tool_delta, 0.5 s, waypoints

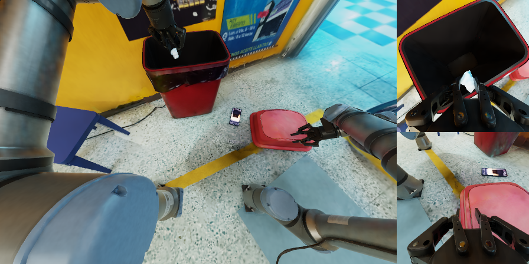R 575 623 256, -64 76 6, 15 4 99, 42. L -99 271 506, 12 94 30, 95 -2 -31, 37. Camera 764, 0 90 43, 100 0 0

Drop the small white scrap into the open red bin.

R500500500500500500501 L575485541502491501463
